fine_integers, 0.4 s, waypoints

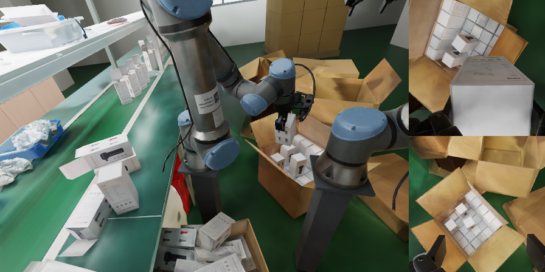R 376 -311 1176, 51 1 -86, 0 -100 -1, 88. L 207 -79 814, 40 -14 -91, -85 31 -42, 74. Camera -566 5 1314, 76 29 -59, 26 -96 -13
37649,-31121,117593,-30246,79,-8233,8759,20696,-7931,81372,-16338,23270,-5167,7447

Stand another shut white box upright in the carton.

37651,-31120,117595,-30246,78,-8234,8760,28899,-13989,68643,-14479,24883,-5512,7460
